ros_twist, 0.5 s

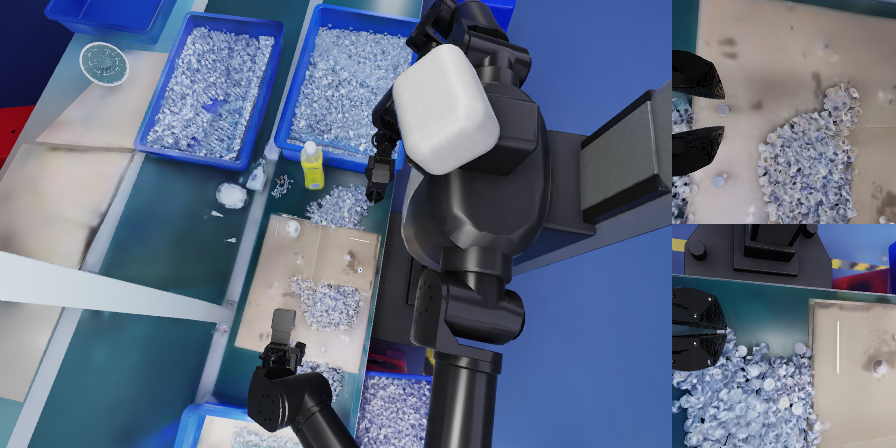R 151 -130 7, 0 35 -93, 100 0 0, 2. L 309 347 59, 0 -25 -97, -100 -3 1, 28. Camera 192 299 1047, 6 -30 -95, -98 -19 0

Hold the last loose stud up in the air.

right_twist: {linear: {x: -0.011, y: 0.000, z: 0.004}, angular: {x: 0.00, y: 0.00, z: 0.00}}
right_gripper: {position: 0.000}
left_twist: {linear: {x: -0.005, y: -0.006, z: 0.021}, angular: {x: -0.08, y: 0.07, z: 0.05}}
left_gripper: {position: 0.028}
